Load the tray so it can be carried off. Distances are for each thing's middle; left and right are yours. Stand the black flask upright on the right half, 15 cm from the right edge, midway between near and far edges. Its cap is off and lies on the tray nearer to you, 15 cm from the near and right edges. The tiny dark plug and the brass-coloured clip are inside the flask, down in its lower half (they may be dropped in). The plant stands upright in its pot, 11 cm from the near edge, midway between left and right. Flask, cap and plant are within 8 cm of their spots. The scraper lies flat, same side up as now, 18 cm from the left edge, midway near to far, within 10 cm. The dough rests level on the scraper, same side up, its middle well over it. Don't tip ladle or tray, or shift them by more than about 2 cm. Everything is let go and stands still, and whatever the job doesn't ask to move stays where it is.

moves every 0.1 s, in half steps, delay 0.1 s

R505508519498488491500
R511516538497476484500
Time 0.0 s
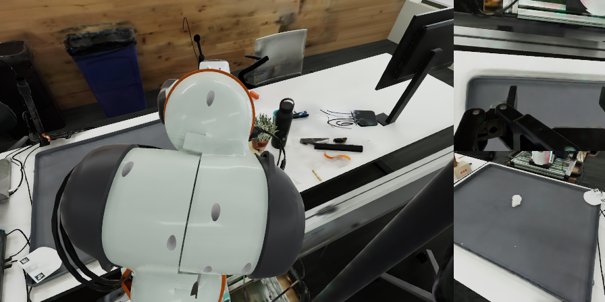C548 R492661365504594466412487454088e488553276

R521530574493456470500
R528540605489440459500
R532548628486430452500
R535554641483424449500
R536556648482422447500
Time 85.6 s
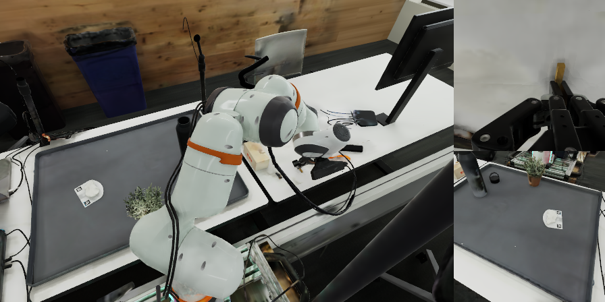C548 R583718421489594533406501465006e509586352

R408378499492496496495
R376382495485492492495
R345386490472482479495
R329388487462474467495
R319392487459472461495
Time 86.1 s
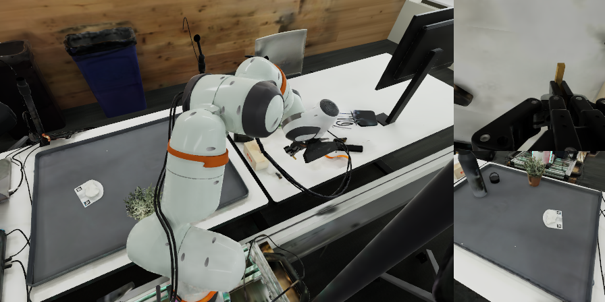C548 R569701426494597525410505457006e498574346

R317394487462472461495
R320398485466476466495
R329402480467478467495
R336404476469480469495
R342404477469480469495
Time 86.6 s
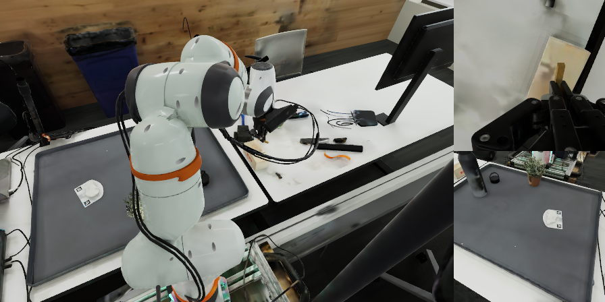C548 R535684430516599501425513435006e478563336

R344406480469480469495
R348404484467480467495
R352400492468480465495
R355400499468480462495
R356400503467478457495
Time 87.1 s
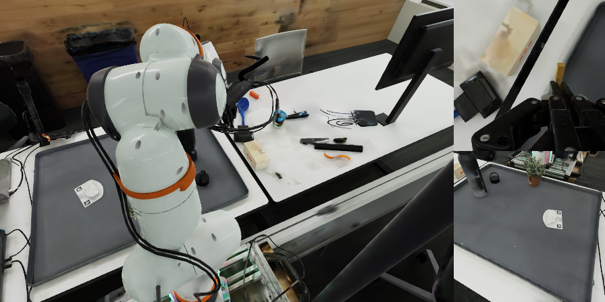C548 R502669429535593486441510420006e469560330

R362402509466476453495
R374412515465474449495
R383420520463472447495
R406434522471478456495
R426442523478484464495
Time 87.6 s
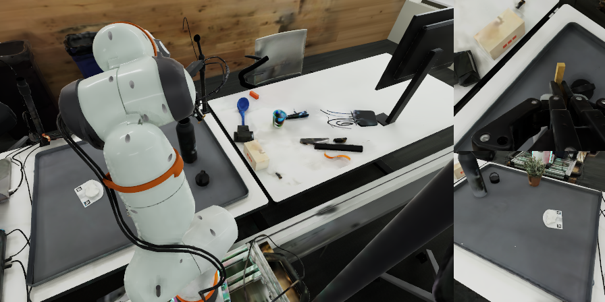C548 R473655429559577476460502408006e456564334

R443448522488492476495
R450446521494498484495
R460458515500500487495
R469472510501502492495
R483488504501504492495
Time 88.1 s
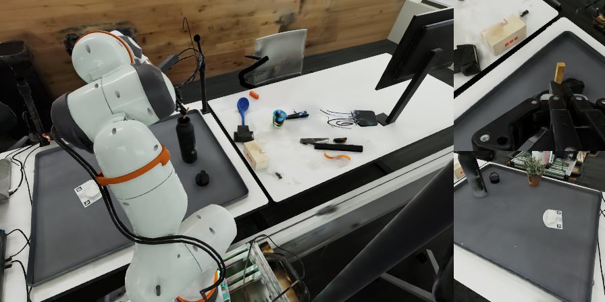C548 R460651432568569475467499405006e446572340

R493498498499504493495
R502498496500506494495
R503496495500506494495
R502490496503506495495
R502488496505506496495
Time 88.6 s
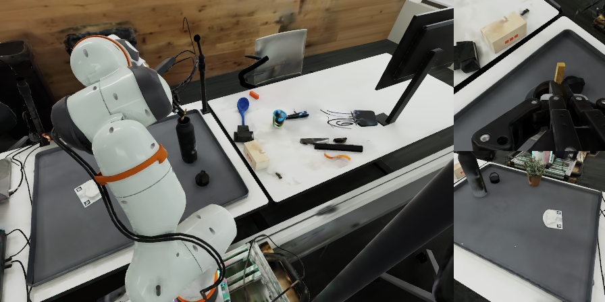C548 R458654433569567475468498405006e444574341

R502484496505506496495
R502482496505506496495
R503482497505506496495
R503482497505506496495
R503482497505506496495
R502482496505506496495
R502484496503504497495
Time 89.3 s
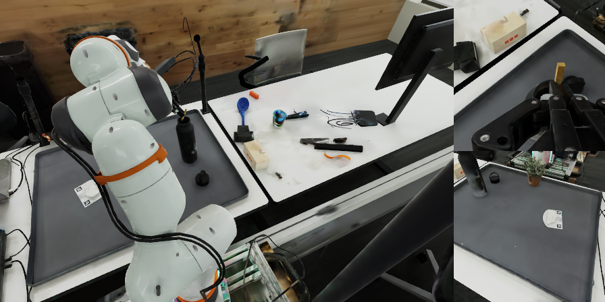C548 R458654433569567475467498406006e444575341

R502490496
R502494496
R500496494
R499498496
hold
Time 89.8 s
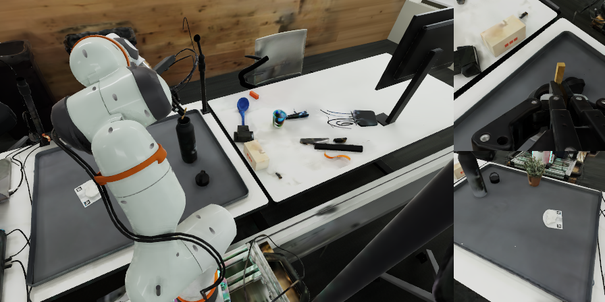C548 R458652433570567474466500406006e444575341

hold
hold
hold
hold
hold
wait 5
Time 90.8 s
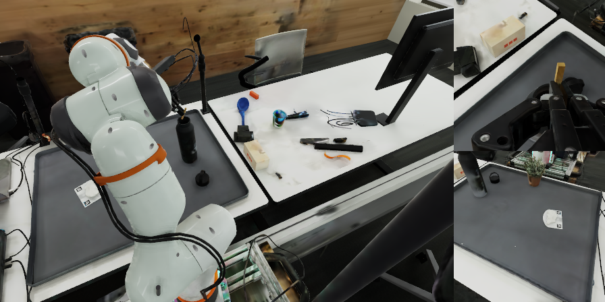C548 R458652433570567474466499406006e444574341

R500500500500500500519
R500500503502500499519
R500500503502500499518
R500502503502500499508
hold
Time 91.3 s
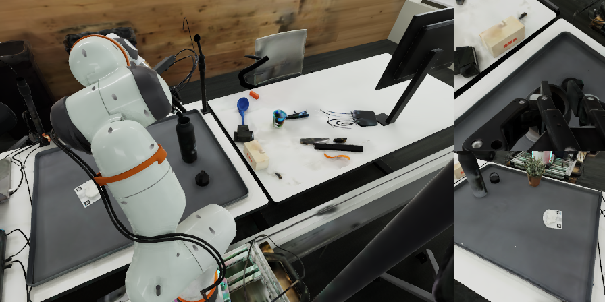C548 R458652432570567474466499406025e444574341

hold
hold
hold
hold
hold
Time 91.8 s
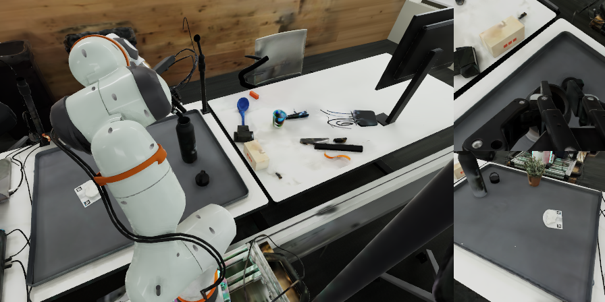C548 R458652432570567474465500406025e444574341

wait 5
R512484498
R523468496
R558484488500502503516
R587502479501502504516
R619530470513518518512
R638552462524534532500
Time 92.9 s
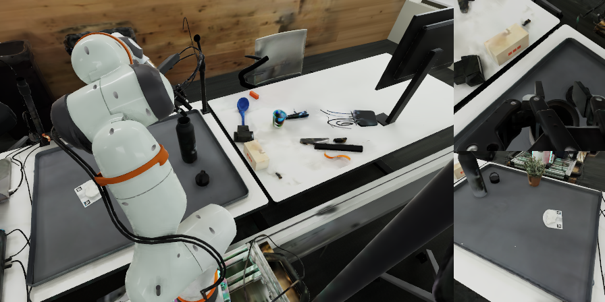C548 R465651433571566475465502407040e447572339

R650564455531544540500
R651570446533548545500
R644572444532546544500
R637574445532542541500
R629576449532540538500
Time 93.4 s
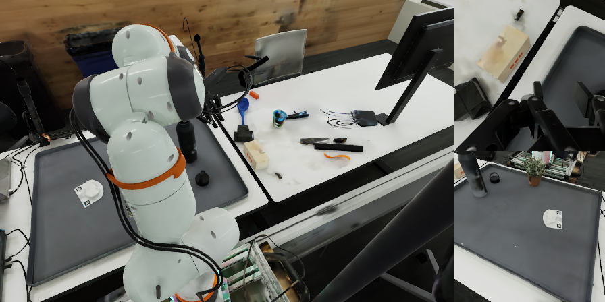C548 R496663428550582474442510419041e462563334

R628576453531540537500
R629574457531540537500
R631572463530540535500
R635572468531538537500
R637574471534540537500
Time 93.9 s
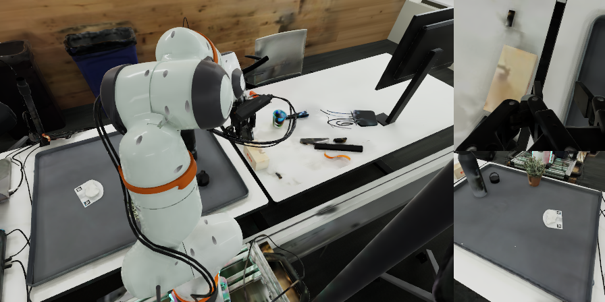C548 R523679420526595481421510440041e474560332

R637578476537540537500
R638580481537542537500
R629584485526528525500
R621586492514514514500
R588594505507502505500
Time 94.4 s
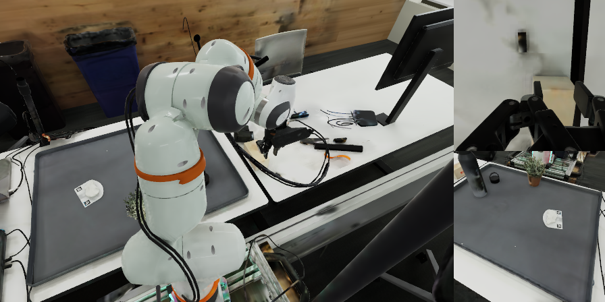C548 R545692413502600497407501463041e483563336

R560602518
R535592526503494500500
R523578528503494500500
R519548526504496502500
R519522523504496502500
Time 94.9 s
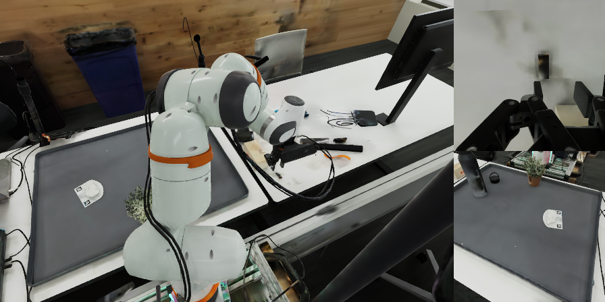C548 R555710411501600498406500466041e488571347

R521504522505496503500
R518498521505496503500
R515498518505496503500
R514500517505496503500
R512500514504496505500
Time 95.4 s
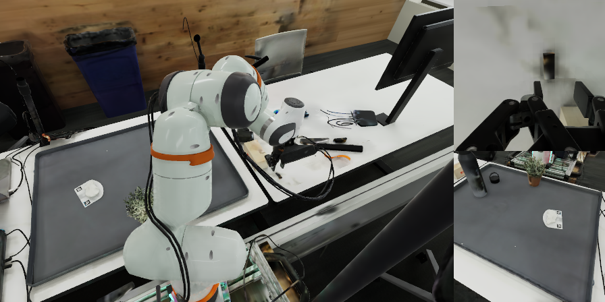C548 R556711412501600499406501466041e489573349

R509502508
R503502503
R497502500
R494500500
R494500500
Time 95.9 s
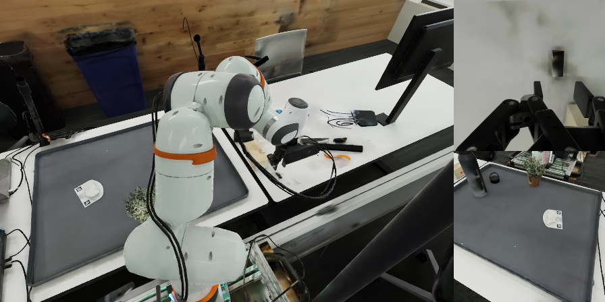C548 R558711413500600500407500464041e490574349

R496498498
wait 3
R500502494
R502508490499498498500
R502510487499496498500
R504514483
R506516482502494499500
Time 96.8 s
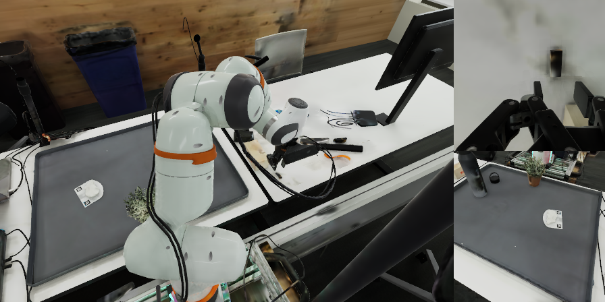C548 R557712413499600499407499463041e490575349

R506516482502494499500
R506518482502494499500
R507518484502494496500
R506518485502494496500
R505520488502494496500
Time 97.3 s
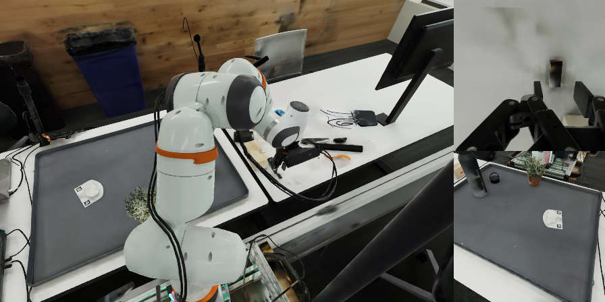C548 R558714411498600499408498460041e491575350

R505522488503496497500
R505520490
R506522492
R505522493
R505522496
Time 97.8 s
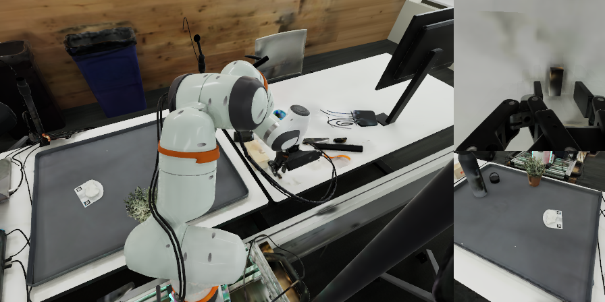C548 R558717409498600499409497458041e492576351

R505522496
R506522498
R506520498
R507520499
R507520499503498495500
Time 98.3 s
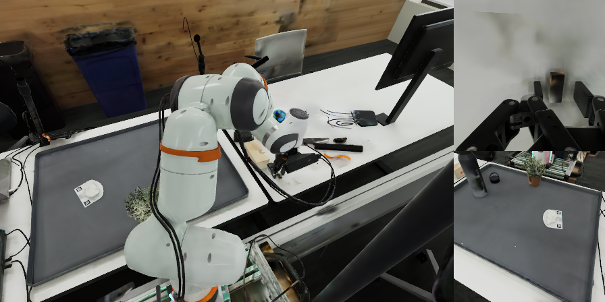C548 R558721409498600499409497458041e493578352

R500500500500500500500
hold
hold
hold
R500500500500500500460
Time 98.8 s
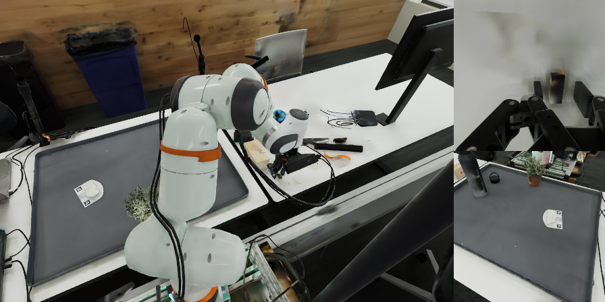C548 R558721409498600499409497458041e493578352

R500500500500500500460
R499500498500500500463
R499502496500500500474
R499502496500500500484
R499502496500500500488
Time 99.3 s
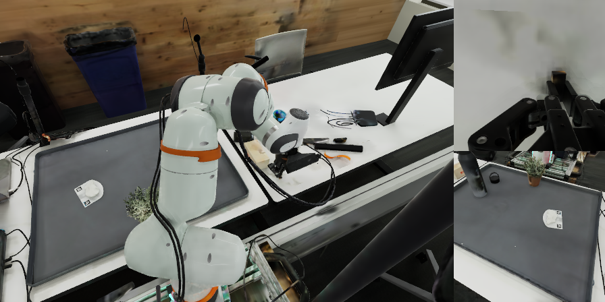C548 R558721409498600499409498458013e493578352

R499502496500500500488
R499502496500500500488
R499502496
R499502496
R499502496
R499502496
R499502496
R499502496
R499502496
R499502496
R499502496
R499502496
R499502496
R499502496
R499474496
R499444496
R477414501
R455388506
R424382512
R399386514
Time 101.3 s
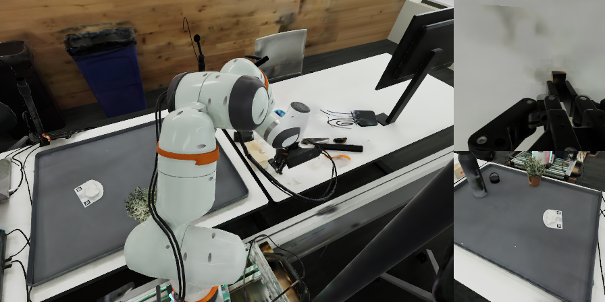C548 R557714410497600499410497457013e492575349

R374392515
R360394514
R350394514
R345394515500504497490
R344396516
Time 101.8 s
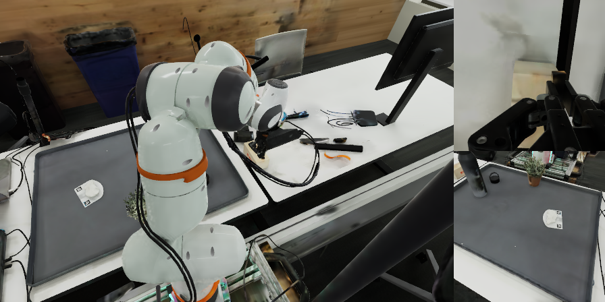C548 R533694417498600499410497456013e483563335

R345398515
R347400517
R348402518
R349404520
R349406523500504497490
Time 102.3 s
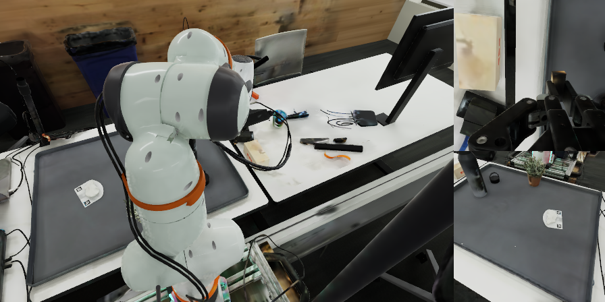C548 R504677423498600499410498456013e478556322

R353406527502504496490
R354408532500504494490
R370418531500506494490
R384428530500506494490
R408442525500506494490
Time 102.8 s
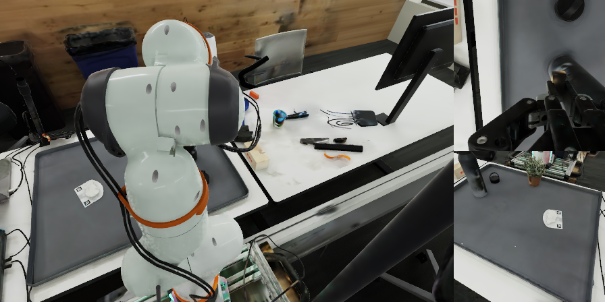C548 R478663428498600500410498456013e476554316

R424452522499504496490
R436462520499504496490
R440470522499504496490
R451490520499506496490
R463506518499506496490
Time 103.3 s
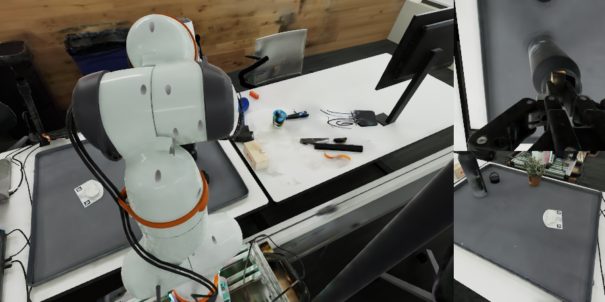C548 R461654431498600500410498456013e474554316

R479518515499506496490
R489522512499504496490
R493520514500504497490
R493516514
R492512515
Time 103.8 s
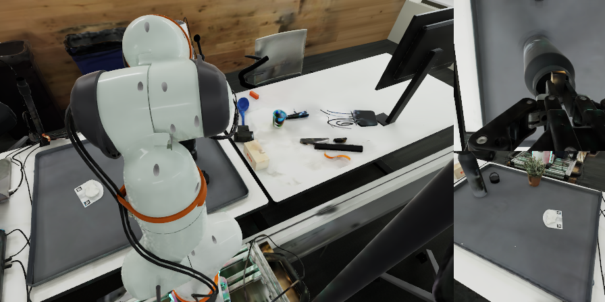C548 R458657431499600498410499456013e472554318

R492508515503504497490
R492506515503504497490
R492504515504504499490
R492502515504504499490
R492500515504504499490
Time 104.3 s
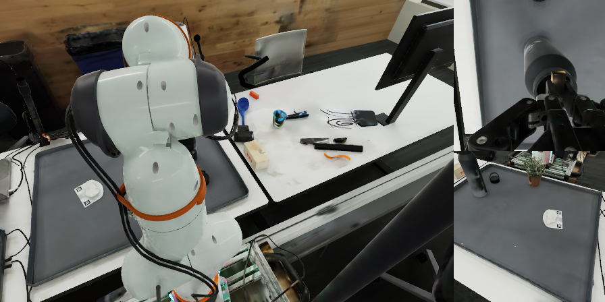C548 R458658431500600498410499456013e472555319

R492500515504504499490
R492502512
R495502510
R501500507
R504498505
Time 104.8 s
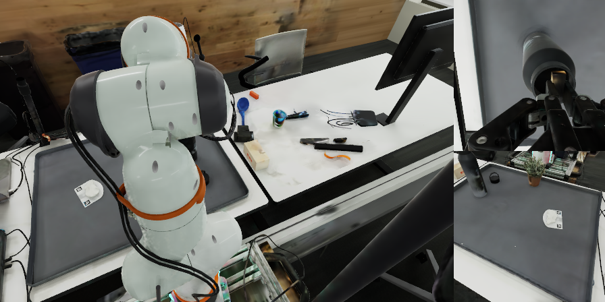C548 R457658433500600500409500458013e471555319

R505498503
hold
hold
hold
hold
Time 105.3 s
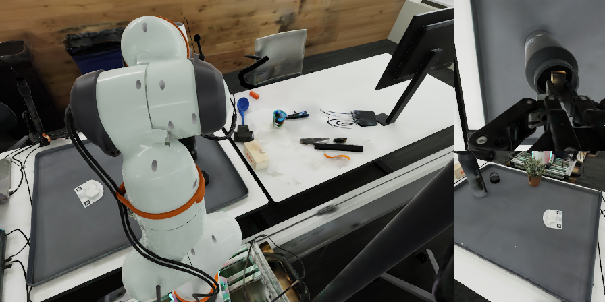C548 R457658434500600500409500458013e471555319

R500500497499500498514
R500500497499500498514
R500500497499500498514
R502500499499500498512
hold
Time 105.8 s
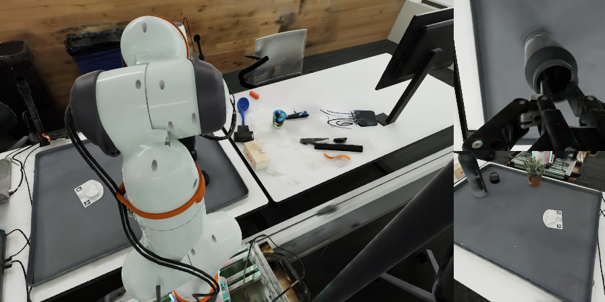C548 R457658434500600500409500458026e471555319

hold
hold
hold
hold
hold
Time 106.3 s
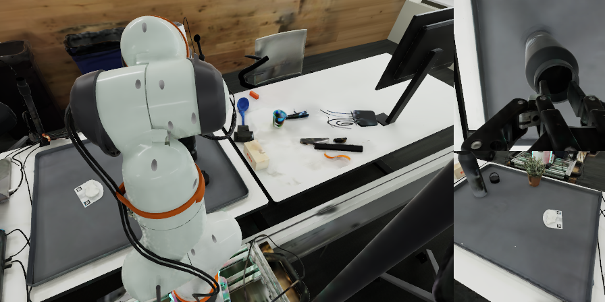C548 R457658434501600500409500458027e471555320

hold
hold
hold
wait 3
R491478502497500500540
R483458504496500498540
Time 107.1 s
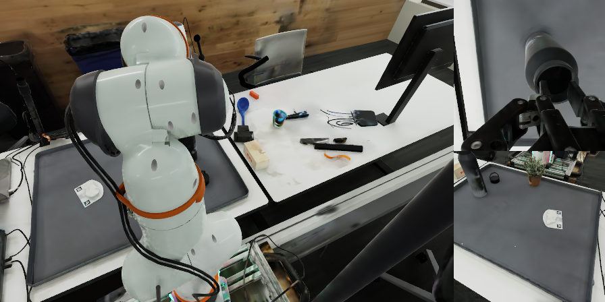C548 R457658433501600499409500458029e470555320

R458452515479500491540
R437456524466500484540
R433472533465500483539
R440490543470500483529
R461506538480500488520
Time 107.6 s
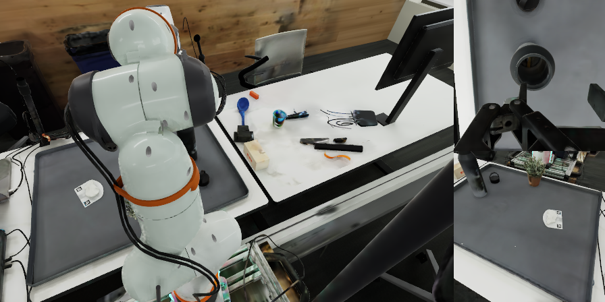C548 R450649433507598484409500458074e466558326

R480510530489500493510
R493504519
R496498511
R498494504
R500494503
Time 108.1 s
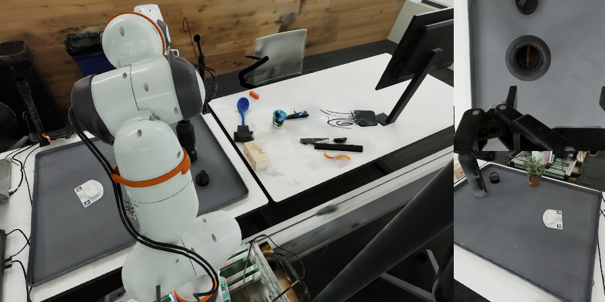C548 R446650437512597478409502458089e461564335

hold
hold
hold
R496504498
R496504498
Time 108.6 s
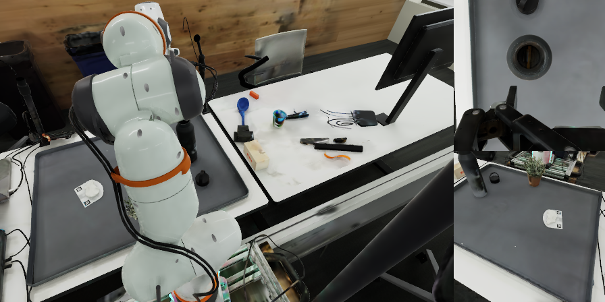C548 R447650437512597478409502458089e461564335

R496504498
hold
hold
hold
hold
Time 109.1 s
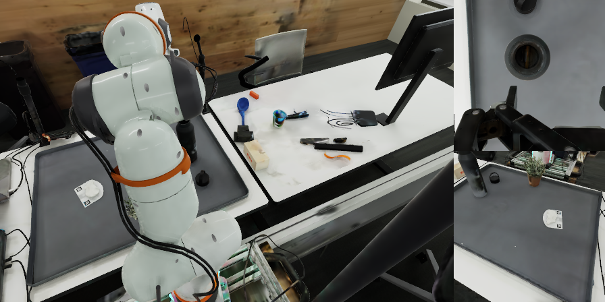C548 R446650437511597478409501459089e461564336

hold
hold
hold
hold
hold
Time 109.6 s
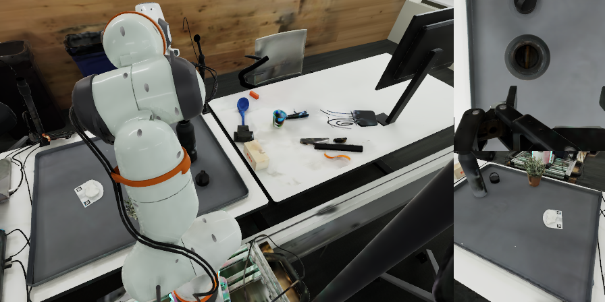C548 R446650437511597478409501458089e461564336

hold
hold
hold
hold
hold
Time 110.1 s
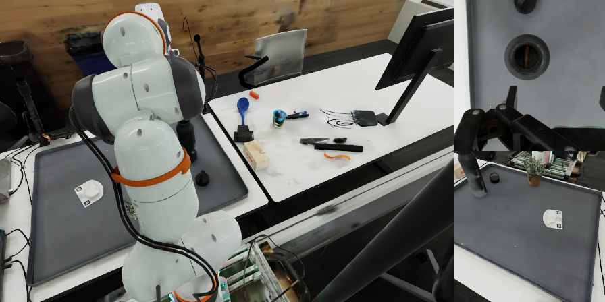C548 R446650437511597477409501458089e461564336

done
